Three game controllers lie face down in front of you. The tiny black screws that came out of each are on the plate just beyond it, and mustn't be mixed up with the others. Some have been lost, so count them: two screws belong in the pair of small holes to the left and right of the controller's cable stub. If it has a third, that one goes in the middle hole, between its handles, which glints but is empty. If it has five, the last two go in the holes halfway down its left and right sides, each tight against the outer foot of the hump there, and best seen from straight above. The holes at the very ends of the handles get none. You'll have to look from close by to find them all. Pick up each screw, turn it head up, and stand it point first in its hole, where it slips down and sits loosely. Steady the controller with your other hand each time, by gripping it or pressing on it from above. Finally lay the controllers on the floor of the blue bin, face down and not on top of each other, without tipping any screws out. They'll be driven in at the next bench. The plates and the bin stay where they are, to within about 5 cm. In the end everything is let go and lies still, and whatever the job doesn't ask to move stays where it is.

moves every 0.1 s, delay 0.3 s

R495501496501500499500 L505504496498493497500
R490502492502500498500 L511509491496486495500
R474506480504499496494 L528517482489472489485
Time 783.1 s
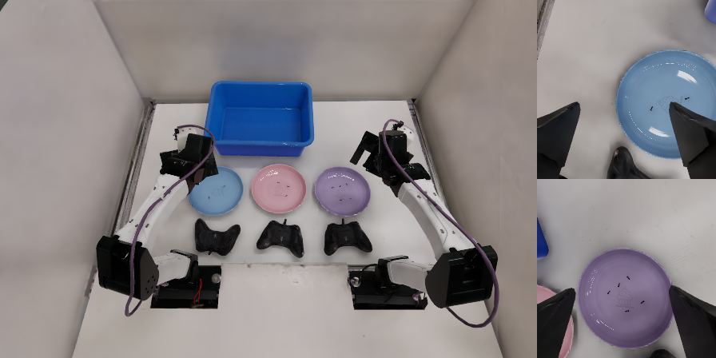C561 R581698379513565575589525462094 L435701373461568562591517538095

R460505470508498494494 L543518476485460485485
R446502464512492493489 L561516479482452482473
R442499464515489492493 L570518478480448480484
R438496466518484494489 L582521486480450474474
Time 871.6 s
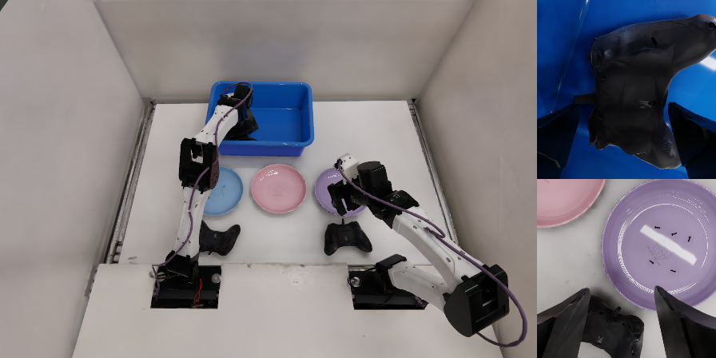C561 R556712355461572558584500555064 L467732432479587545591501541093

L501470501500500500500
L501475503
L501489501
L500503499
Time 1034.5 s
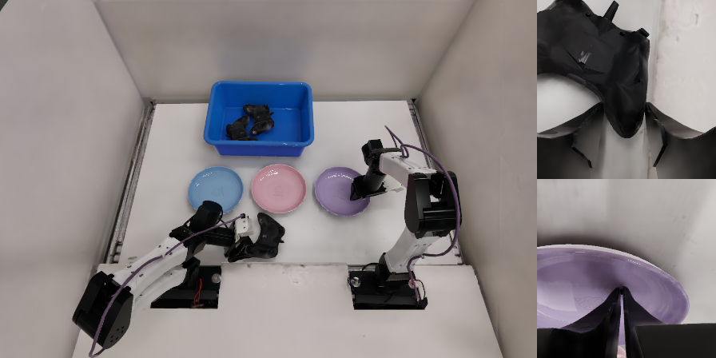C561 R576739365504600498521497402002 L487733319588548499510479403045

R501501504502501499508
R501501504
R501501504
R502501504
R501500504
R501501504
R501501504
R502501504
R502501504
R501500504
R501501504
R501501504
R502500504
R501493504
R501486504
R499479501501497497500
R498473498501493495500
R488467495504479487500
R477464489506466481500
R460460482510453477500
R452457480514447476500
R452460482516449478500
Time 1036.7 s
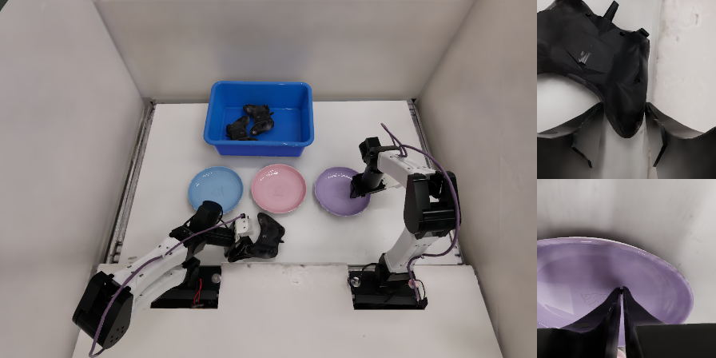C561 R575737366511599502528499404002 L487733319588548499510479403045

R455465483517452481500
R459470485518455484500
R459472487520456487500
R453471487524454490500
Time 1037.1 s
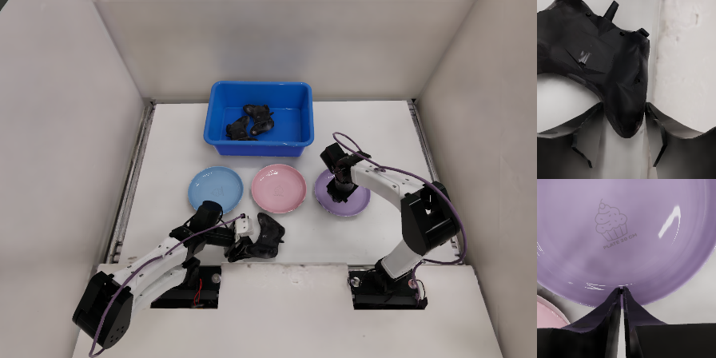C561 R558729361522595522568501427002 L487733319588548499510479403045

R446469487526452493500
R440467486528451498500
R437465486529450501500
R437463486530452506500
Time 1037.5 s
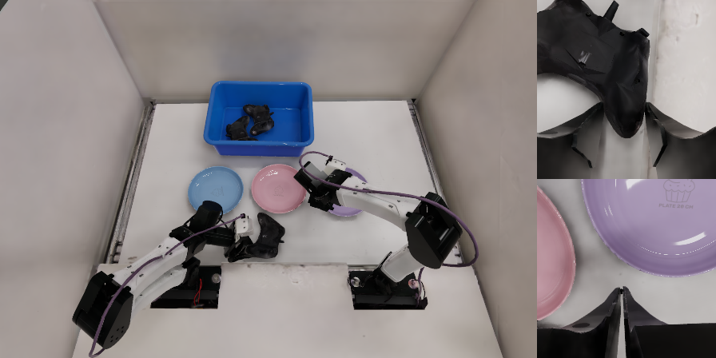C561 R543725356517586547594501465002 L487733319588548499510479403045

R435459486530453509500
R430452483532451516500
R425445479533448521500
R425447470532444524500
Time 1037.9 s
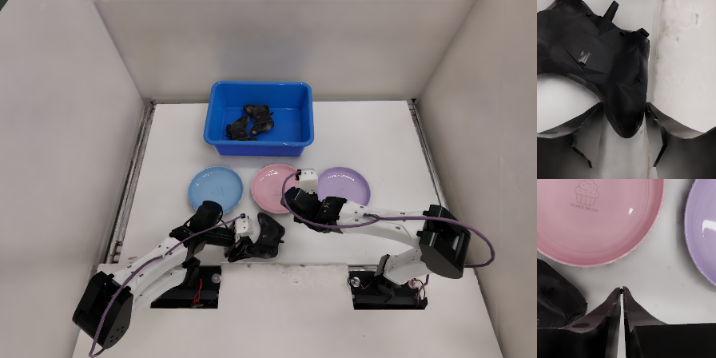C561 R523720348483571569598503520002 L487733319588548499510479403045

R426447464531441526500
R440464465523449521500
R454480467516458517500
R470496475509471509500
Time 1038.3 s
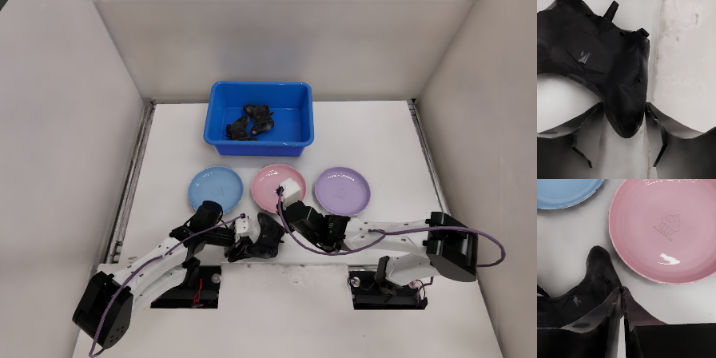C561 R508715343449552569582504557002 L487733319588548499510479403045

R483509482505482503500
R490508488503489502500
R492506491503493502500
R495510490502494500500
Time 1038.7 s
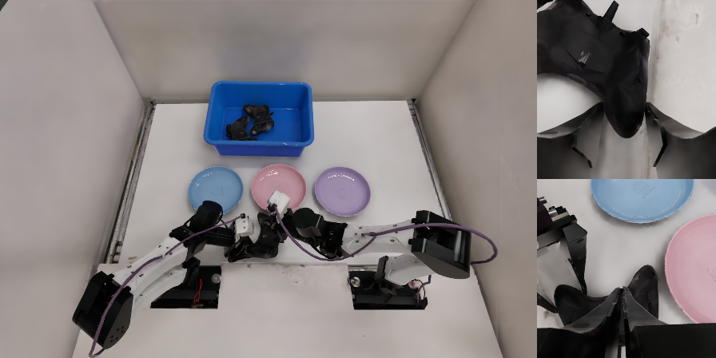C561 R496714335420534549553503585002 L487733319588548499510479403045

R496514488500494498500
R495508488500494499500
R494500489501494500500
R493492492502495502500
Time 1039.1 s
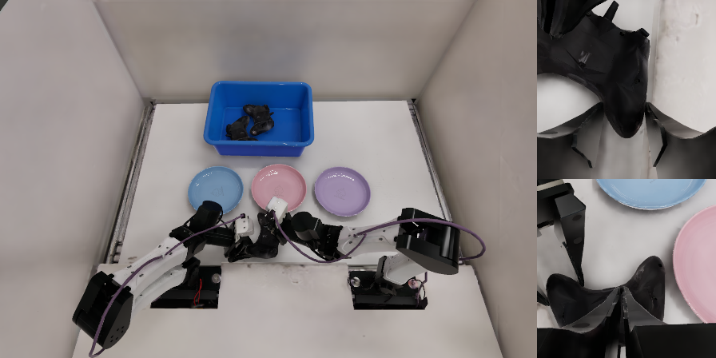C561 R496721334419537545549502587002 L487733319588548499510479403045

R492489492502495503500
R492489493502495503500
R493489494502495503500
R493490494501496503500
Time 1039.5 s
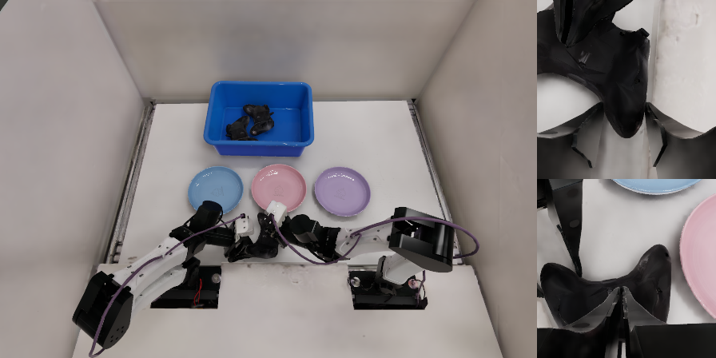C561 R496726333420540544548501588002 L487733319588548499510479403045

R495491496501497503500
R496491497501498502500
R497492499
R498493501
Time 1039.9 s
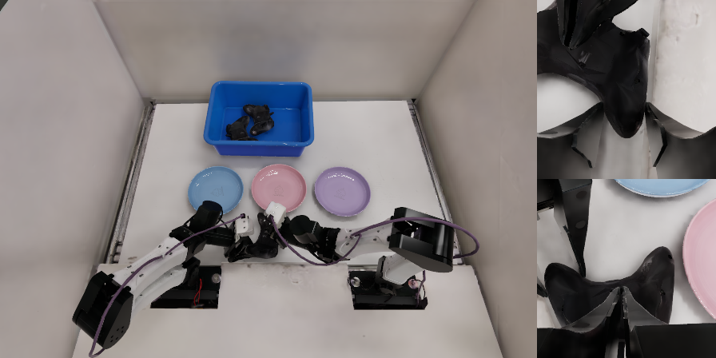C561 R496726332419540543547500588002 L487733319588548499510479403045

R498494501
R498496501
R499498501
R499498501
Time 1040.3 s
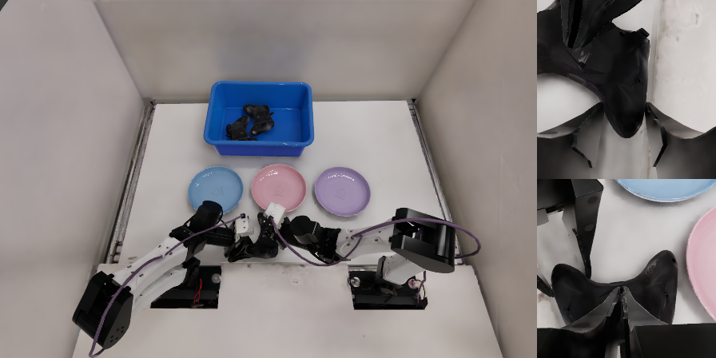C561 R495724331417538541545500589002 L487733319588548499510479403045

R499499501
R499499501
hold
hold
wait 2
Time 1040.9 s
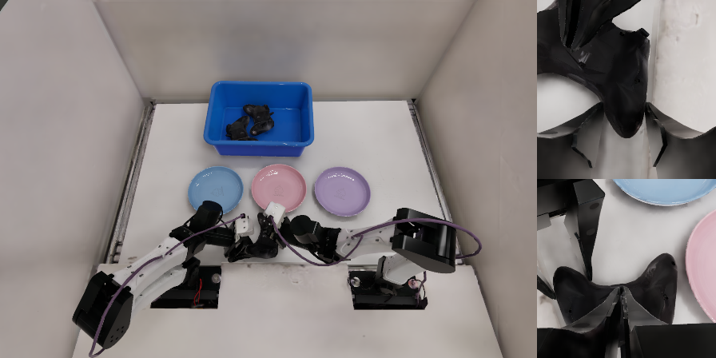C561 R495723331417537541545500589002 L487733319588548499510479403045

hold
hold
hold
hold
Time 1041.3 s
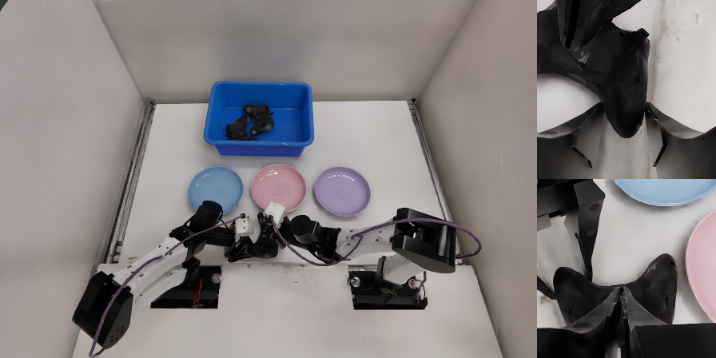C561 R494723331417537541545500589002 L487733319588548499510479403045

R499501500500500501500
R497502499500500502500
R496503499
R496504498500500503500
R496508497
R497512496
R500516495499500499500
R503520494499500498500
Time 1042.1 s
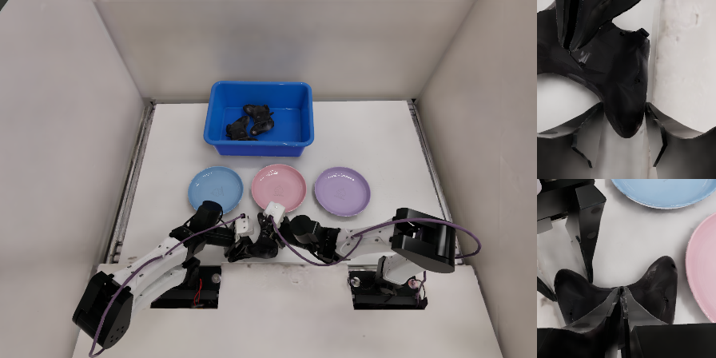C561 R494723331416536541545500590002 L487733319588548499510479403045

R504518496
R505516497
R507514498499501498500
R507513498
